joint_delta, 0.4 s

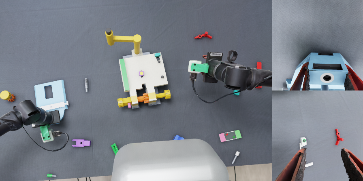R joints 33 127 -50 -41 -76 0, 473 -247 189, 54 10 -84, 84 -17 52, 44. L joints -13 114 -65 24 70 118, 344 387 27, 1 -1 -100, -12 99 -1, 42. Camera 169 47 1035, 26 -3 -97, -10 -99 0

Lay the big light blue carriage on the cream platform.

R500500500500500500501 L464483533474529491458
